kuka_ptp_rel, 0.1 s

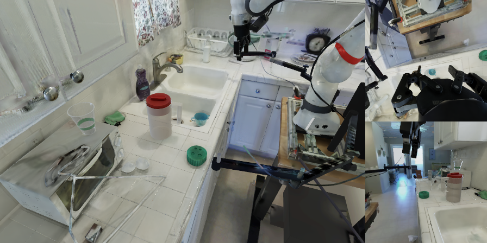R joints -4 -20 -3 -136 -8 107 11, 385 -78 354, -19 -9 -98, 26 96 -14, 88. Camera 321 1041 780, 26 -74 -62, -94 -33 0

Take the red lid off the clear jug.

PTP_REL {A1 0.44, A2 0.24, A3 0.55, A4 -0.21, A5 0.28, A6 0.35, A7 0.81}
